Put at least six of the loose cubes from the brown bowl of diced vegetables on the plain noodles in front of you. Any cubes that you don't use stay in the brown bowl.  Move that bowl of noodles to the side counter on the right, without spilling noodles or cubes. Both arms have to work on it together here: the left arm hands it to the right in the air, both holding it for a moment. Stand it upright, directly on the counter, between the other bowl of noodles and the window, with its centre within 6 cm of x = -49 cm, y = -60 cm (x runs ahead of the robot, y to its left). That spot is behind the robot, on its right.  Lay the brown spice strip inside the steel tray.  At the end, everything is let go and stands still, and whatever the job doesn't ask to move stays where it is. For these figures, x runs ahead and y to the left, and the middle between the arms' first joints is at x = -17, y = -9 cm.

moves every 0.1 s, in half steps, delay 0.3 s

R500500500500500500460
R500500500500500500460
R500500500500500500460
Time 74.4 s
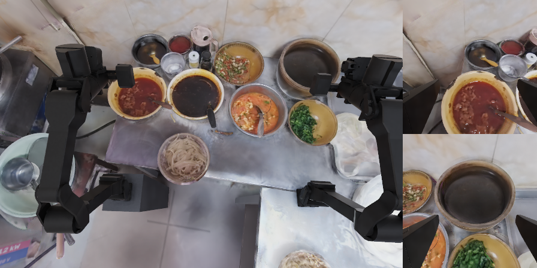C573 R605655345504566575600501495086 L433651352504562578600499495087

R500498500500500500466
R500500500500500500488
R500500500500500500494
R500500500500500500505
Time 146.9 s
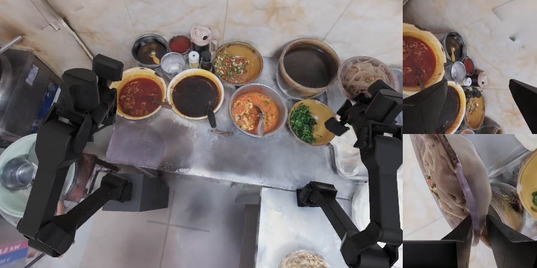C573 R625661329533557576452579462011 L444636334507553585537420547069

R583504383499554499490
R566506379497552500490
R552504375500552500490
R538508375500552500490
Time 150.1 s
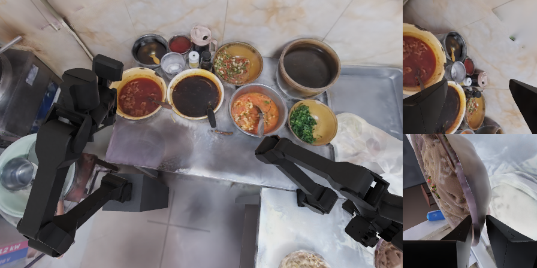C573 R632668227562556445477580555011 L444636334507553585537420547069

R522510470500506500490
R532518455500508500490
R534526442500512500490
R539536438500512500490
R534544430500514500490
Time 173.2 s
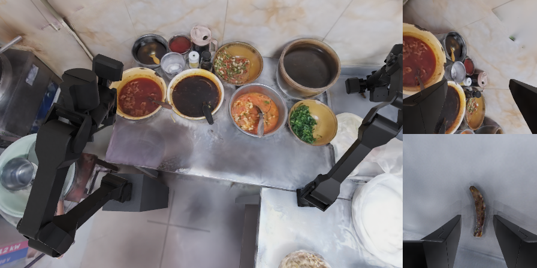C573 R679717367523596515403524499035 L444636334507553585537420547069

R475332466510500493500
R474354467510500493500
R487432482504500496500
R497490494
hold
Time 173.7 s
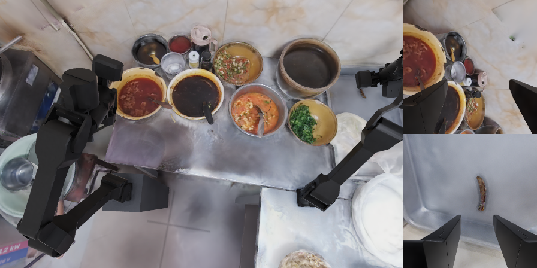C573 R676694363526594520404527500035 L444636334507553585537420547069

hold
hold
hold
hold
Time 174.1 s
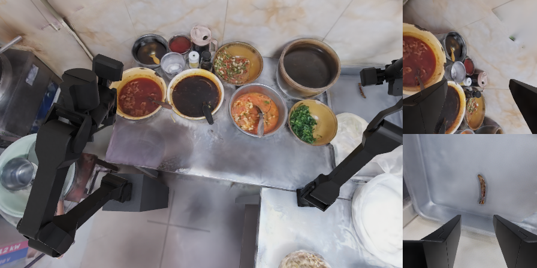C573 R675689362527594520404527500035 L444636334507553585537420547069

hold
hold
hold
hold
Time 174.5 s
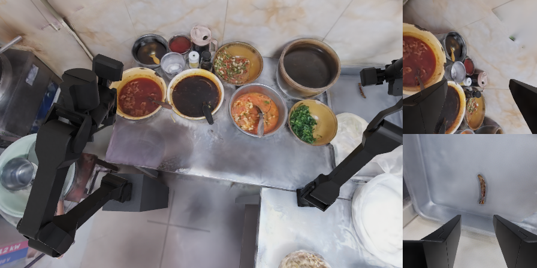C573 R675689362527594520404527500035 L444636334507553585537420547069

hold
hold
hold
hold
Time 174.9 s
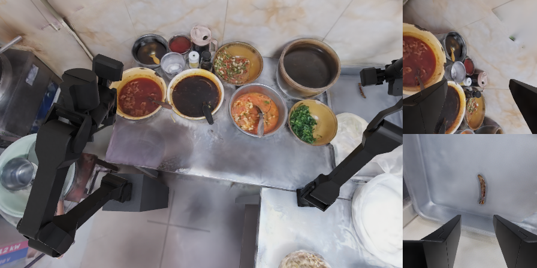C573 R675689362527594520404527500035 L444636334507553585537420547069

hold
hold
hold
hold
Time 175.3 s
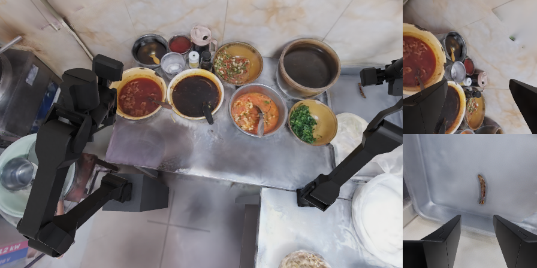C573 R675689362527594520404527500035 L444636334507553585537420547069

done
